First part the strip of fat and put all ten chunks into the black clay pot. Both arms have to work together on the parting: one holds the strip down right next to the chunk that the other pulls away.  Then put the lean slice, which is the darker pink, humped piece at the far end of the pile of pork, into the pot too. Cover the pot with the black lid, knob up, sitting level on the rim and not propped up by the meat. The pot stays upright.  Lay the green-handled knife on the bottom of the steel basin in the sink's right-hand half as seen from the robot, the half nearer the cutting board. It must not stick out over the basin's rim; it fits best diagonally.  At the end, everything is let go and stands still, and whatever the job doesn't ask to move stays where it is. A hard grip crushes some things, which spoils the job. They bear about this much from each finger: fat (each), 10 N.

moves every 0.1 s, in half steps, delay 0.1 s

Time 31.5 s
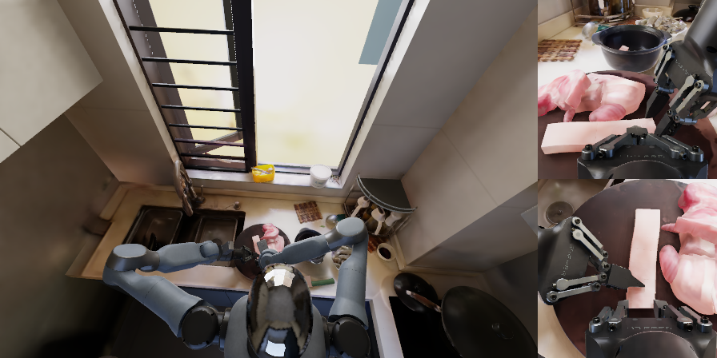C550 R492792353487594531592501538032e585690345 L493791359581557517521500402000e376686311

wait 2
R505498487
R507494473
R507480473
R504470483
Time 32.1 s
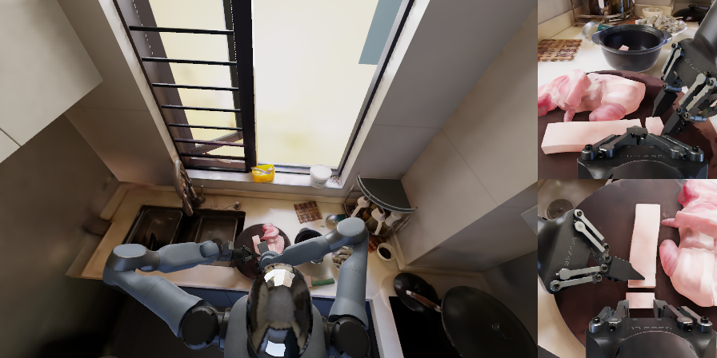C550 R493792350487594531592500538031e586690345 L493791359580557517521500402000e376686311

R501466494
R500478496
R500482498
R500482500
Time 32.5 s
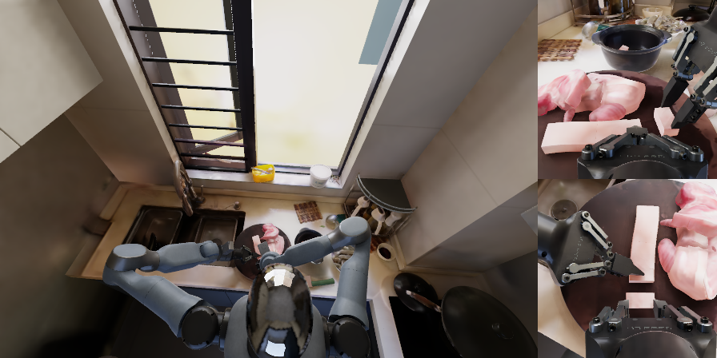C550 R494787348487594531592500538031e587688345 L493791359580557517521500402000e376686311

R500482500
R500486500
R500488500
R500488500
